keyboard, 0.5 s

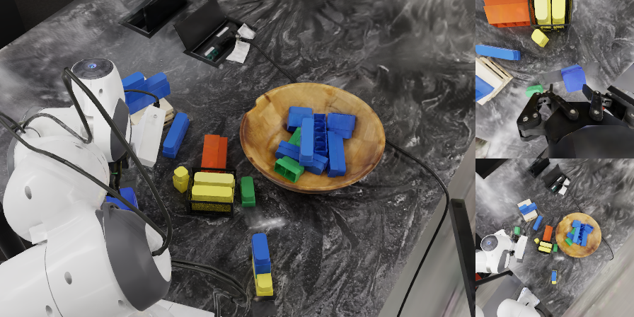R -260 958 732, -3 100 6, -9 6 -99, 75. Camera 1070, 0 77 64, 100 0 0

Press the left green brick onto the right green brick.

> a15 f2 w30 i3 e19 j4 x25
